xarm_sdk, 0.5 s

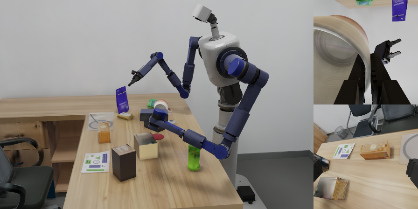R 501 -266 319, 71 47 -53, 23 -86 -45, 82. L 384 51 251, -12 -99 -7, 99 -12 3, 5. Camera 562 1773 913, -10 -93 -34, -99 11 0
right.set_servo_cartesian([500.9, -266.4, 319.1, -139.5, -45.8, -16.5])
right.set_gripper_position(850)
left.set_servo_cartesian([384.3, 50.6, 251.1, 153.0, 85.8, 56.3])
left.set_gripper_position(48)

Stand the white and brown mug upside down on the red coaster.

right.set_servo_cartesian([500.6, -268.7, 317.7, -140.0, -46.0, -16.3])
left.set_servo_cartesian([407.4, 85.6, 241.0, -71.9, 70.8, 206.6])
left.set_gripper_position(0)
